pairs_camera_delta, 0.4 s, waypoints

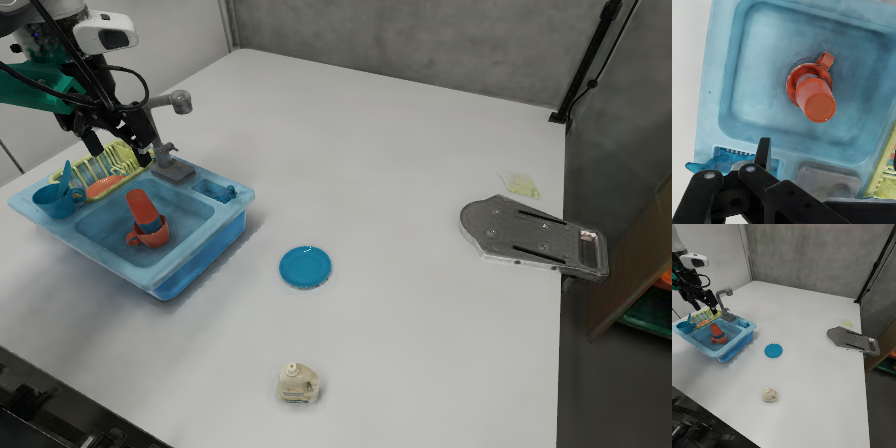R -340 -102 597, 0 68 73, -96 -22 20, 88. Camera 568, 1 -70 -71

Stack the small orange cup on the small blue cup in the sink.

position x=-1 y=+3 z=-4 rotation rx=-1.5 ry=-0.3 rz=+0.2
